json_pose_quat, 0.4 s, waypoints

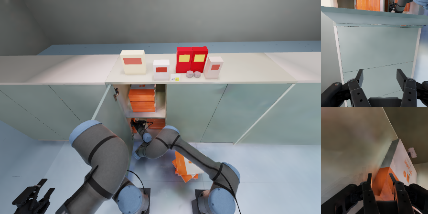R 691 388 -187, 78 59 -23, 39 -74 -55, 35. L 27 561 271, 94 5 -34, -34 -2 -94, 65. Camera -55 53 876, 67 4 -75, 3 -100 -3
{"right": {"position": [0.691, 0.388, -0.187], "rotation": [0.361, -0.785, -0.018, -0.503], "gripper": 0.035}, "left": {"position": [0.027, 0.561, 0.271], "rotation": [0.417, -0.596, 0.562, -0.394], "gripper": 0.065}}

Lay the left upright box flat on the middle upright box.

{"right": {"position": [0.695, 0.384, -0.206], "rotation": [0.354, -0.789, -0.019, -0.502]}, "left": {"rotation": [0.417, -0.595, 0.561, -0.395], "gripper": 0.064}}
